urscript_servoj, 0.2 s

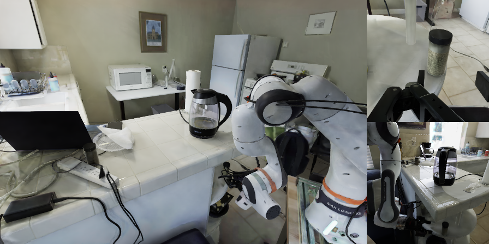R joints 20 51 -10 -146 -122 106 15, 389 -163 341, 60 -74 -30, -77 -64 6, 70. Camera 263 686 1044, 44 -80 -42, -87 -50 3
servoj([0.3495, 0.8988, -0.1674, -2.5429, -2.1321, 1.8556, 0.2701])
rq_move(52)

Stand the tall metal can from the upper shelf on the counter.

servoj([0.3334, 0.9218, -0.1829, -2.4857, -2.1533, 1.8779, 0.3033])
